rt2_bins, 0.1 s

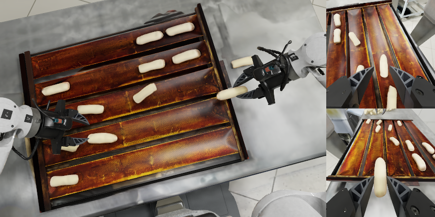R 341 -295 153, 0 67 -74, 100 1 0, 28. L 335 190 139, -13 -56 -82, -97 24 -2, 50. Camera 153 -6 940, 24 -6 -97, -24 -97 0

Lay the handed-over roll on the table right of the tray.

0 130 108 124 130 127 129 180 130 148 123 131 127 121 112
